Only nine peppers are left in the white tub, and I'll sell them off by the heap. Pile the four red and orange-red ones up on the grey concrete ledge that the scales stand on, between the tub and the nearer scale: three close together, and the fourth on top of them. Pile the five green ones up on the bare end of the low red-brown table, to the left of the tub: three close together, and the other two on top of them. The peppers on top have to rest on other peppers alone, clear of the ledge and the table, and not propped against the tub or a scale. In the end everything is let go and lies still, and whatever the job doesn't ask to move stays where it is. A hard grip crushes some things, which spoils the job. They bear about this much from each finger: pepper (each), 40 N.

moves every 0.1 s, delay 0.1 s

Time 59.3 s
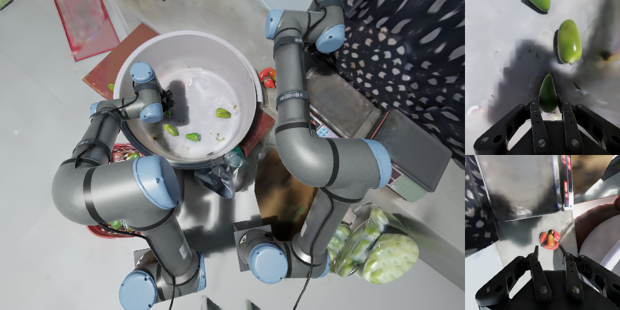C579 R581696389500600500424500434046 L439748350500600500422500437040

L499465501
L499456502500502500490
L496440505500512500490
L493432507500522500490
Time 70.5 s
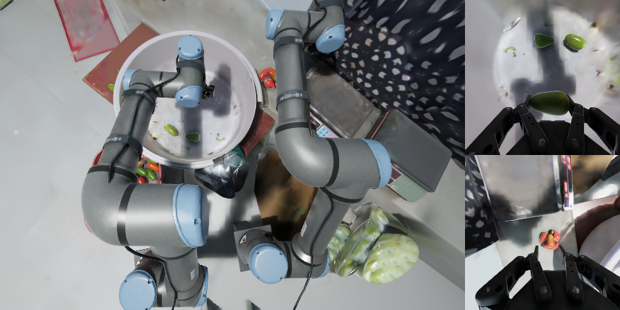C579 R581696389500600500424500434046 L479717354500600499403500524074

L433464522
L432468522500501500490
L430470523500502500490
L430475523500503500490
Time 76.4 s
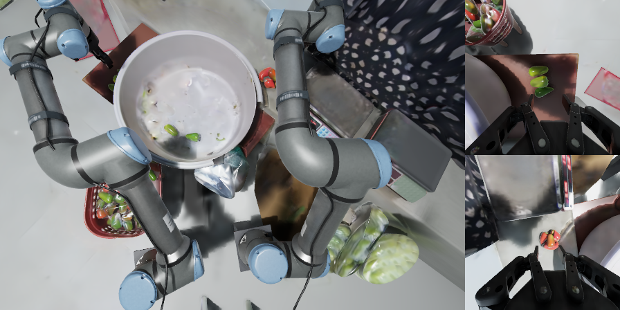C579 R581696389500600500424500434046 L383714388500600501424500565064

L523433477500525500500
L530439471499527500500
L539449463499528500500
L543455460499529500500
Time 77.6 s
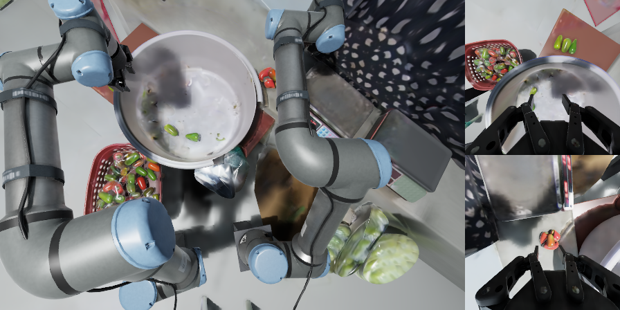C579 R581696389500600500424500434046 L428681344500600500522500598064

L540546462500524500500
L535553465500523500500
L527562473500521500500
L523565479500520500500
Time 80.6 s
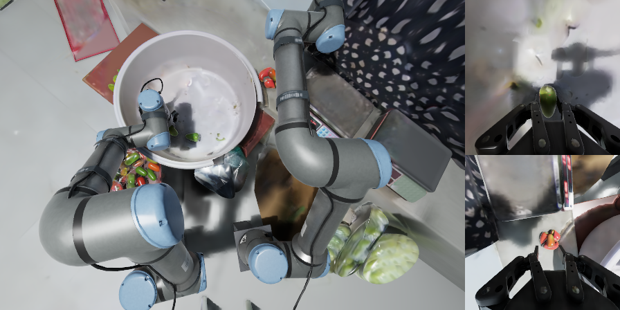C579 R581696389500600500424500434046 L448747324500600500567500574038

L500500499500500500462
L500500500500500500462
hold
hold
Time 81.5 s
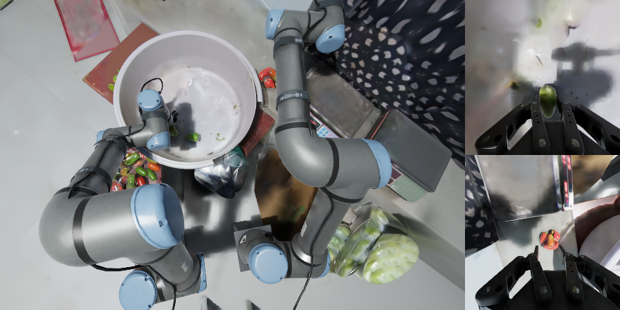C579 R581696389500600500424500434046 L448746324501600499567500574038

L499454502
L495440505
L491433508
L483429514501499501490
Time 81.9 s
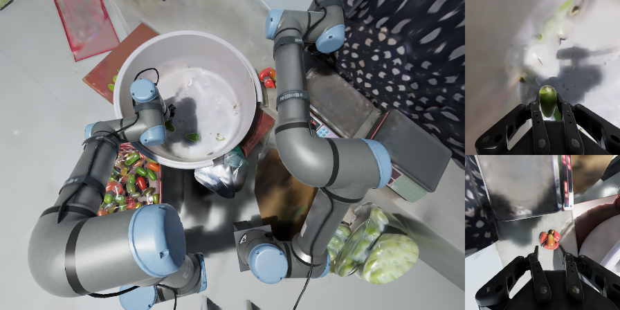C579 R581696389500600500424500434046 L447725325501600499567500574038

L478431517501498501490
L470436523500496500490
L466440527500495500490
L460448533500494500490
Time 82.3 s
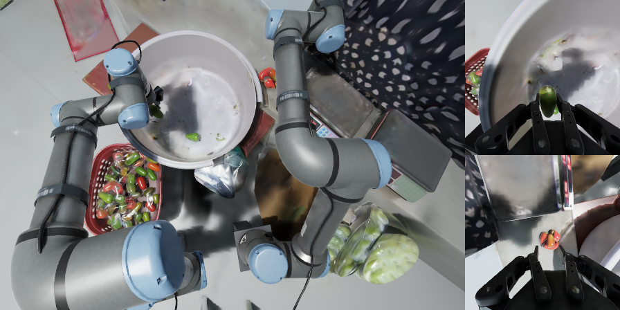C579 R581696389500600500424500434046 L438704332500600500564500576038

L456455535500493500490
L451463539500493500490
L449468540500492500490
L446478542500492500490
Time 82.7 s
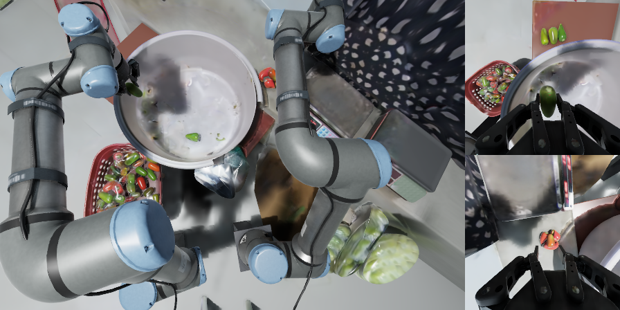C579 R581696389500600500424500434046 L422687346500600500558500582038

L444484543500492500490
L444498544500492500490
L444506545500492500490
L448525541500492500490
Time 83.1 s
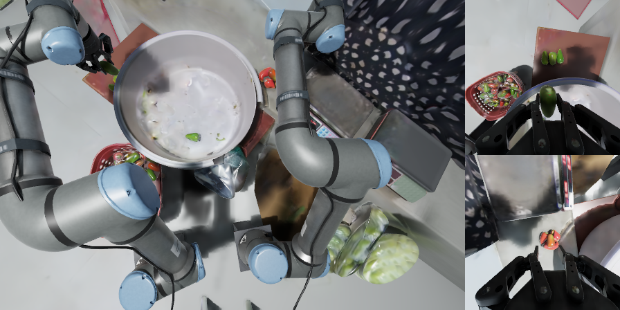C579 R581696389500600500424500434046 L402682362500600500549500587038

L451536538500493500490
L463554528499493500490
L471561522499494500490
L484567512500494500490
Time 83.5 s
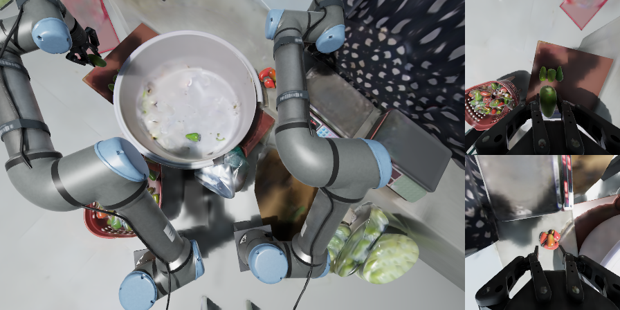C579 R581696389500600500424500434046 L386697375500600500541500591038

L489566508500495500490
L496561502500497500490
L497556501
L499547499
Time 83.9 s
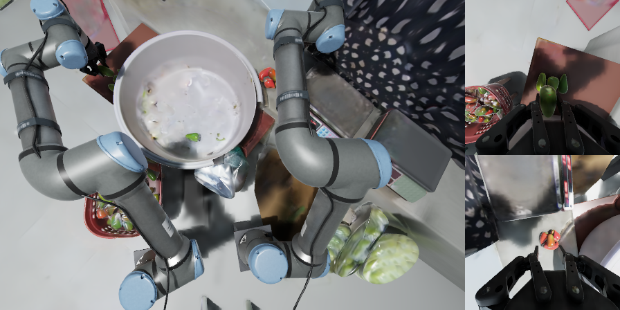C579 R581696389500600500424500434046 L382720378500600500536500593038

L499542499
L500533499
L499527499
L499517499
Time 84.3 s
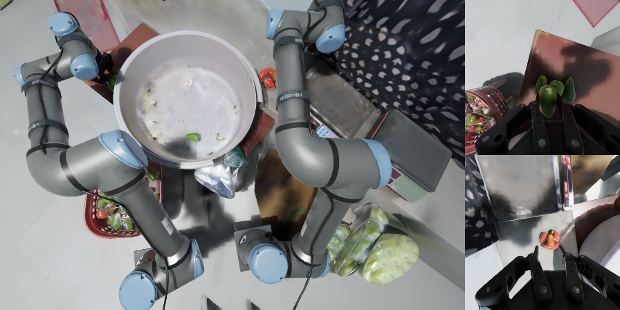C579 R581696389500600500424500434046 L382734378500600500536500593038

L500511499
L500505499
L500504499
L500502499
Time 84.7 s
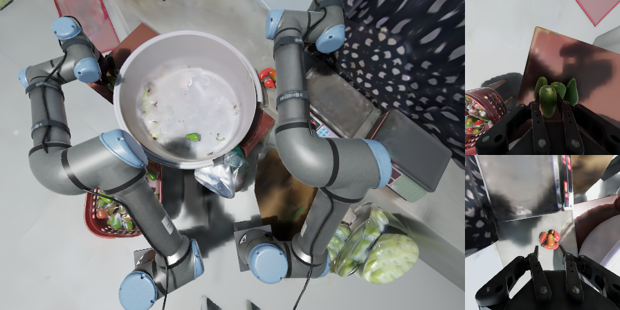C579 R581696389500600500424500434046 L382737378500600500536500593038

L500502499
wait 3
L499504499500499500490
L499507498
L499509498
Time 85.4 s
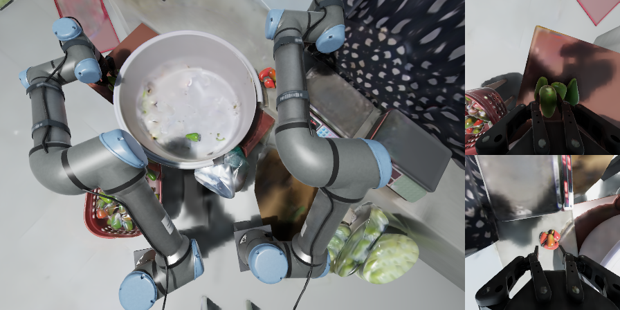C579 R581696389500600500424500434046 L382738377500600500535500593038

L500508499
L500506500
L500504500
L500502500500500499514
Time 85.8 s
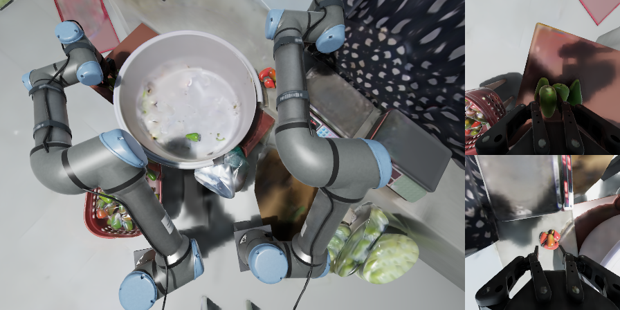C579 R581696389500600500424500434046 L382741377500600500535500594038

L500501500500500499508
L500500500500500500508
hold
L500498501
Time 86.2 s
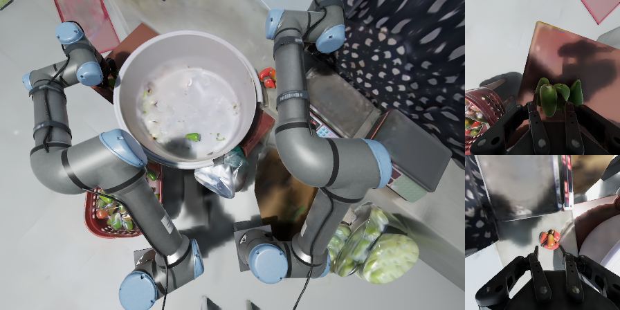C579 R581696389500600500424500434046 L382741377500600500535500594046

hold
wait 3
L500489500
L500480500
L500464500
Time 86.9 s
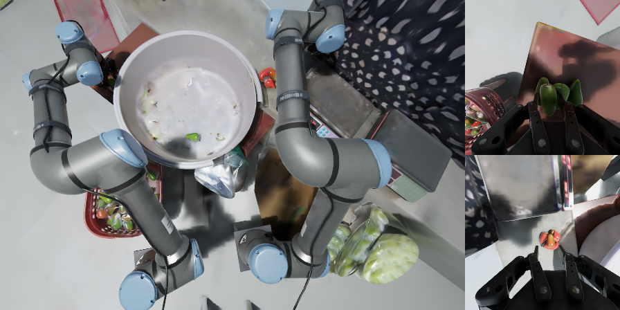C579 R581696389500600500424500434046 L382739377500600500535500594045

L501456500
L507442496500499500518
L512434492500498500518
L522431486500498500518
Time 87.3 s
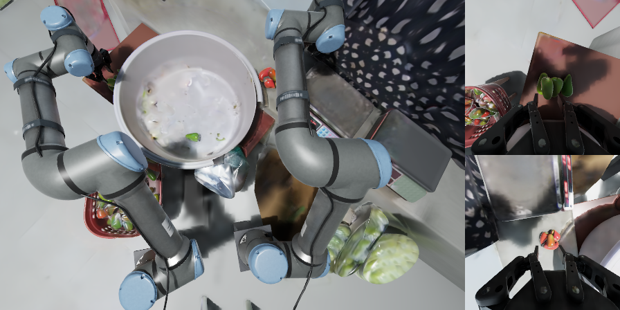C579 R581696389500600500424500434046 L383722376500600499534501594052

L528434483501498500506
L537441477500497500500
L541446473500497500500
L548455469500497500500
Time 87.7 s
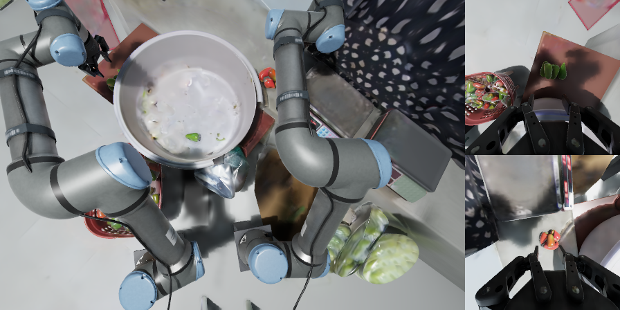C579 R581696389500600500424500434046 L394699369500600500531500595063

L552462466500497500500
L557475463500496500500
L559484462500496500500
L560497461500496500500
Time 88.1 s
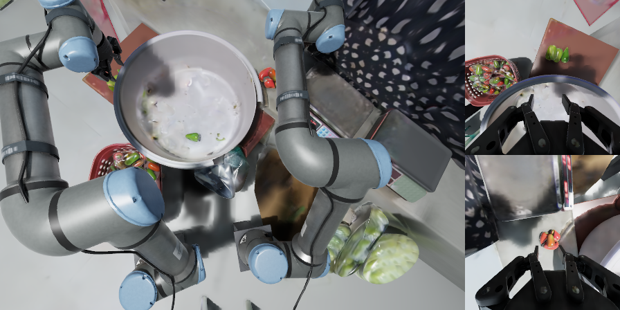C579 R581696389500600500424500434046 L414686356500600499527500596063

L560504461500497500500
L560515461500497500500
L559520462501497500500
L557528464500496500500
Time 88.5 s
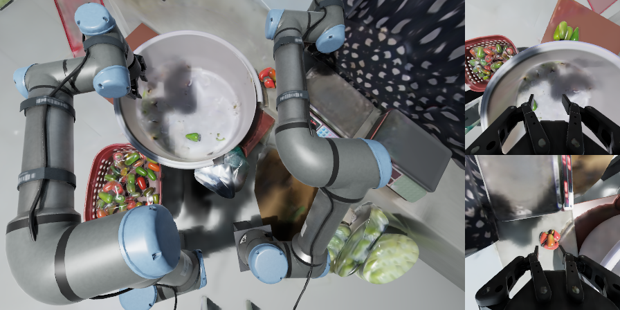C579 R581696389500600500424500434046 L439690340500600500522500597063

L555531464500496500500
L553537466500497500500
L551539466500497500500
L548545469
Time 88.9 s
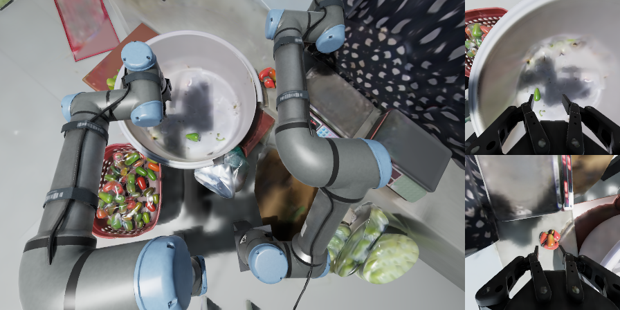C579 R581696389500600500424500434046 L457700329500600500519500598063

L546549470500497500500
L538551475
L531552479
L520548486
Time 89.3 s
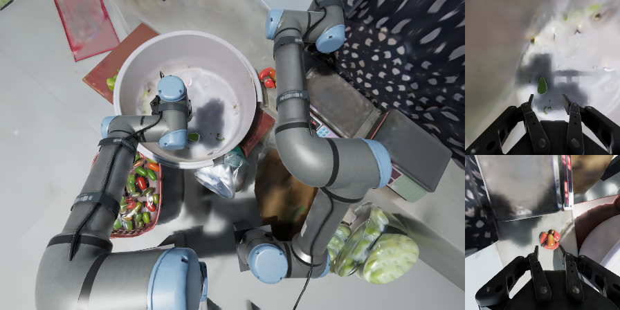C579 R581696389500600500424500434046 L474720318500600500516500599063

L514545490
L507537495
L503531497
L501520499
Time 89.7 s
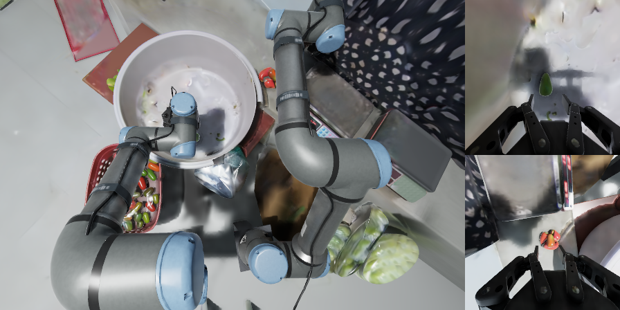C579 R581696389500600500424500434046 L477733316500600500516500599063

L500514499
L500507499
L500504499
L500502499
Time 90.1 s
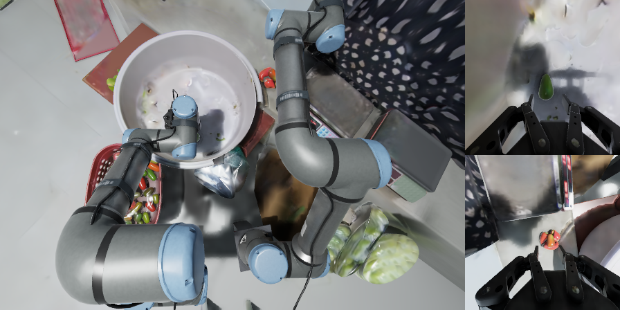C579 R581696389500600500424500434046 L477737315500600500516500599063

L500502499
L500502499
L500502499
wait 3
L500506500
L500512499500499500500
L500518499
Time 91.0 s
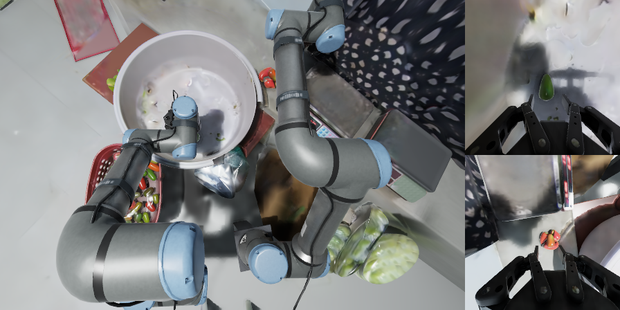C579 R581696389500600500424500434046 L477738315500600500516500599063

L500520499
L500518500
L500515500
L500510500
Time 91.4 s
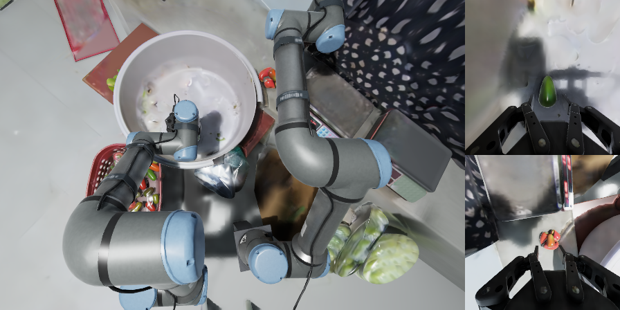C579 R581696389500600500424500434046 L477745315500600500515500599063

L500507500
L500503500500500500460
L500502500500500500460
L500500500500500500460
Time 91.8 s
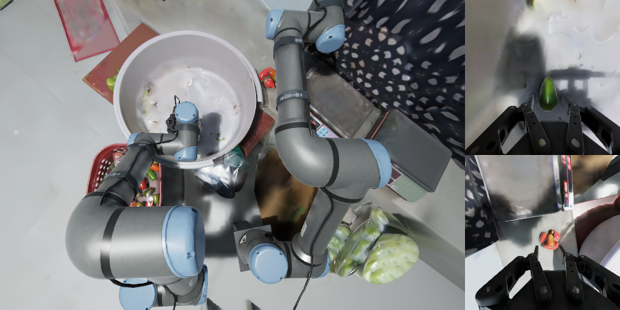C579 R581696389500600500424500434046 L477747315500600500515500599056

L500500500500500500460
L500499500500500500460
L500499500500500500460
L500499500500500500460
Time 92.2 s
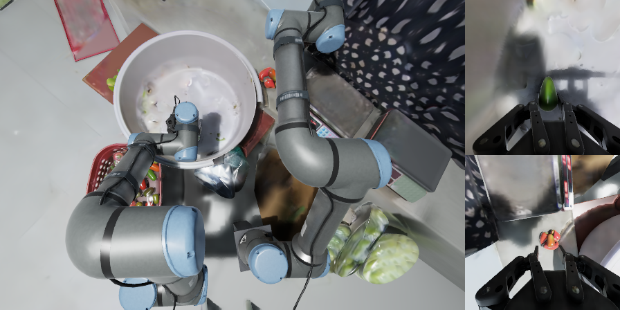C579 R581696389500600500424500434046 L477747315500600500515500599042

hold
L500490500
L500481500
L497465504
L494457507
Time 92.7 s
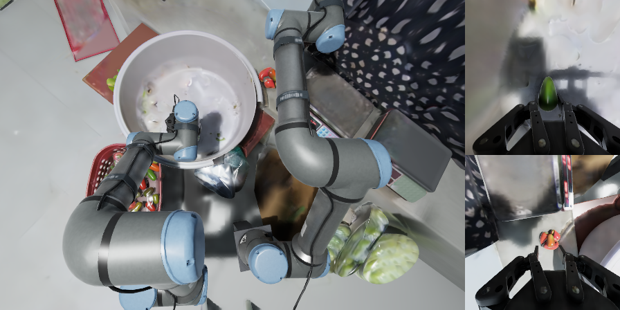C579 R581696389500600500424500434046 L477743315500600499515501599042

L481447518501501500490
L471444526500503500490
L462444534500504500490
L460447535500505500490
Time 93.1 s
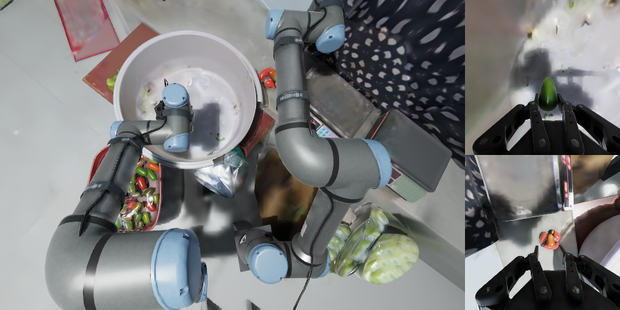C579 R581696389500600500424500434046 L470725321500600499517501599042

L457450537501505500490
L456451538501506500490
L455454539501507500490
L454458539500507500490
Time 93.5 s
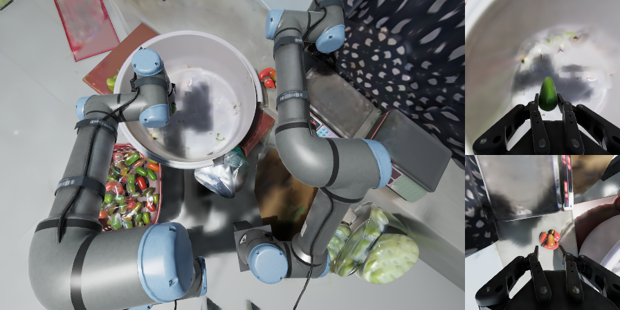C579 R581696389500600500424500434046 L453704336500600500525500597042

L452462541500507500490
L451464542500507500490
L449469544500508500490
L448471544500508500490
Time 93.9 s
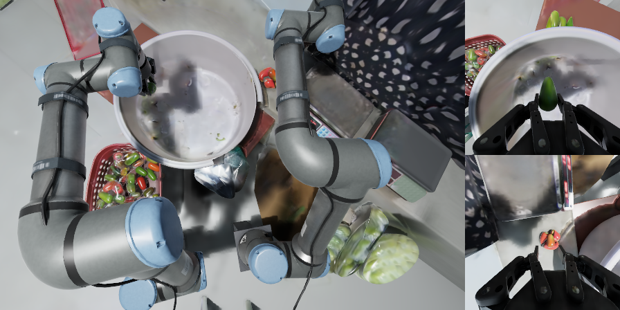C579 R581696389500600500424500434046 L437692350501600500533500594042

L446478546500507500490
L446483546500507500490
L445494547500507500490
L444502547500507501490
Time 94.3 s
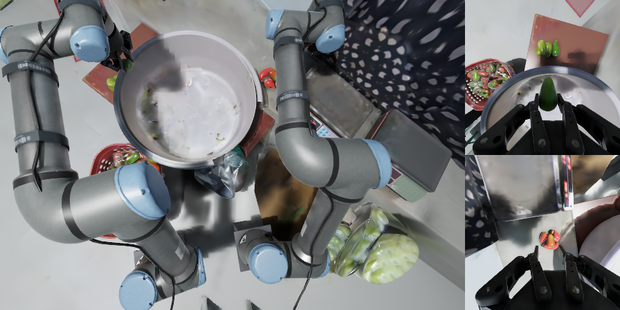C579 R581696389500600500424500434046 L418683366501600500542500591042

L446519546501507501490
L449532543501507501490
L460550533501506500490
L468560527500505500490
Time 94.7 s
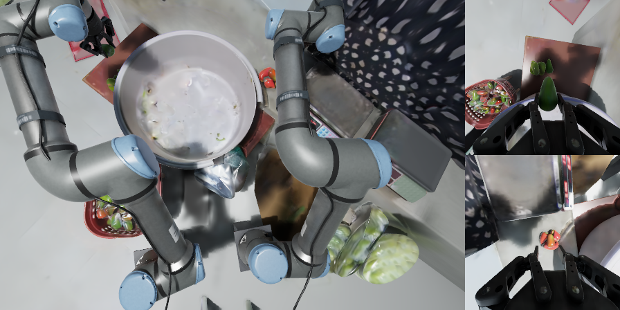C579 R581696389500600500424500434046 L398691383500600501550499587042

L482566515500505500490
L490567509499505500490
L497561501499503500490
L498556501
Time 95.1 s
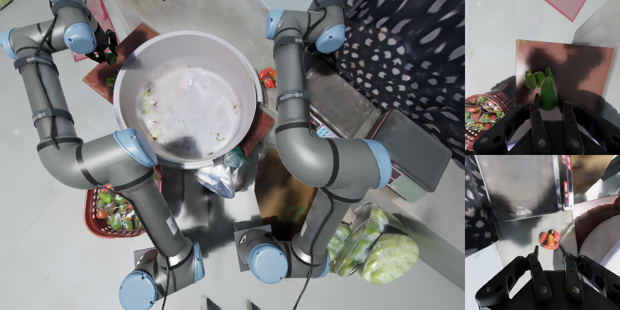C579 R581696389500600500424500434046 L392714388500600501555500583042

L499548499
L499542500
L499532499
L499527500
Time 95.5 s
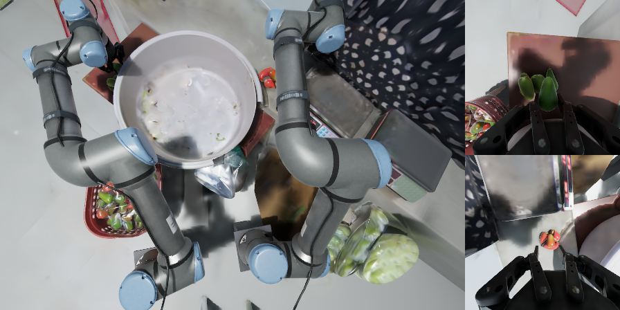C579 R581696389500600500424500434046 L392732388500600500555500583042

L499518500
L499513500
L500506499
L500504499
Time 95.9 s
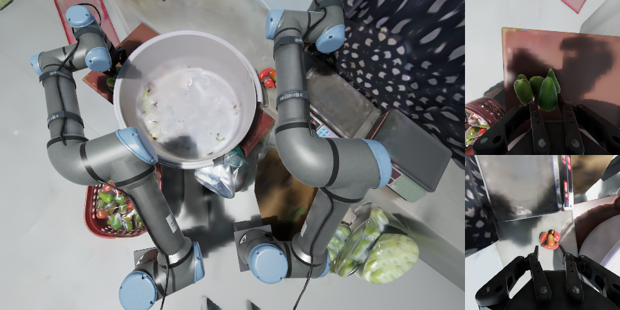C579 R581696389500600500424500434046 L392736388500600500555500583042

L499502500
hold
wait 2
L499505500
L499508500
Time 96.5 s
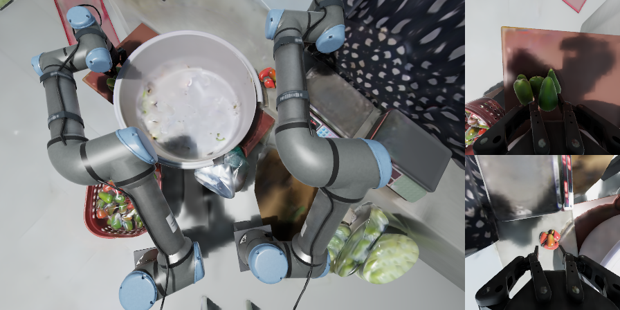C579 R581696389500600500424500434046 L392737388500600500555500583042

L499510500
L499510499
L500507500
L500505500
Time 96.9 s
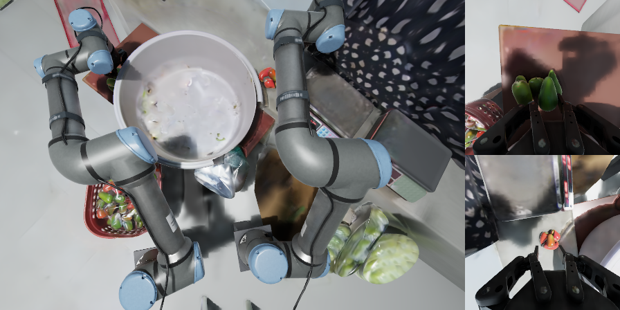C579 R581696389500600500424500434046 L391740388500600500555500583042

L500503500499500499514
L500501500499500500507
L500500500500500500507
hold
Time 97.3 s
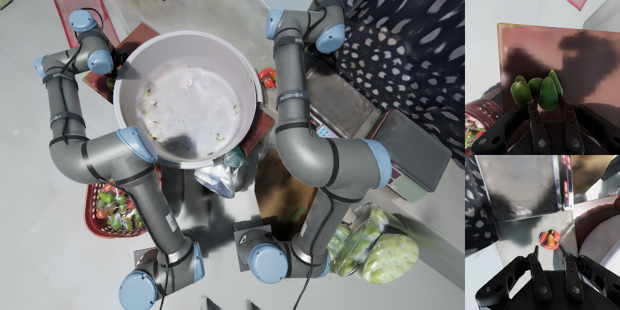C579 R581696389500600500424500434046 L391741388500600499555501583050

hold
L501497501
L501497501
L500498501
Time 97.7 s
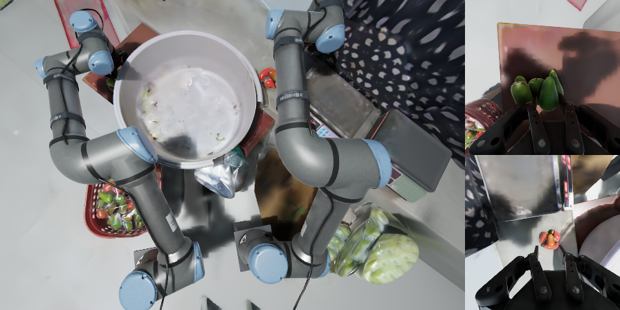C579 R581696389500600500424500434046 L391741388500600500555500583049

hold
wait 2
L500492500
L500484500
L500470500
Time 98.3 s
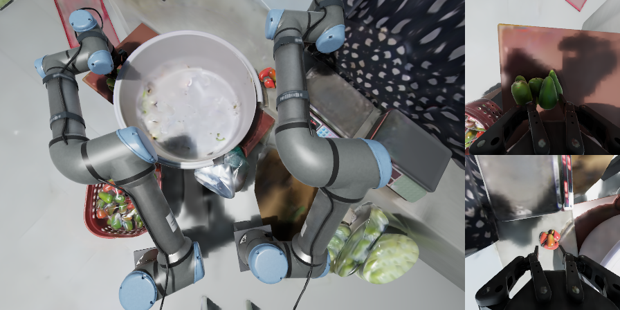C579 R581696389500600500424500434046 L391739388500600500555500583049

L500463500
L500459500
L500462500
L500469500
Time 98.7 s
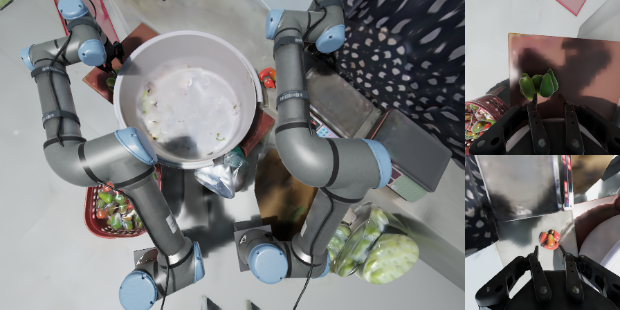C579 R581696389500600500424500434046 L391724388500600500555500583049

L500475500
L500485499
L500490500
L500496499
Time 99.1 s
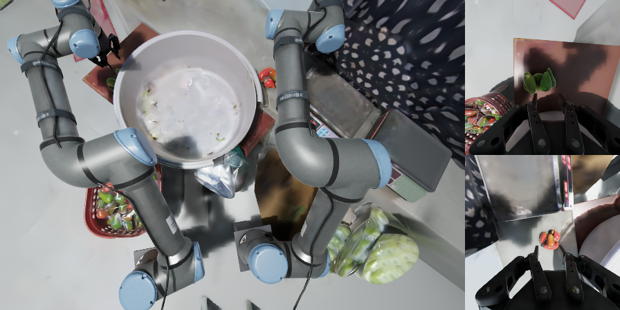C579 R581696389500600500424500434046 L391717388500600500555500583049

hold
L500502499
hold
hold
